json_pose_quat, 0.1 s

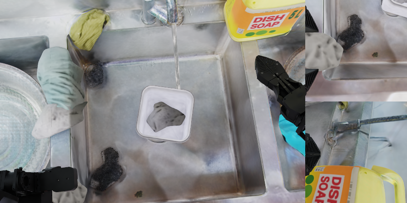R 473 -310 395, 87 40 -29, 42 -91 0, 0. L 215 218 264, 0 -18 -98, -100 0 0, 63. Camera 155 -10 1229, 28 -3 -96, -10 -100 0
{"right": {"position": [0.473, -0.310, 0.395], "rotation": [0.129, -0.785, -0.174, -0.580], "gripper": 0.000}, "left": {"position": [0.215, 0.218, 0.264], "rotation": [0.061, 0.704, -0.705, 0.064], "gripper": 0.063}}

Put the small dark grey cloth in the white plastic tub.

{"left": {"position": [0.214, 0.218, 0.262], "gripper": 0.021}}
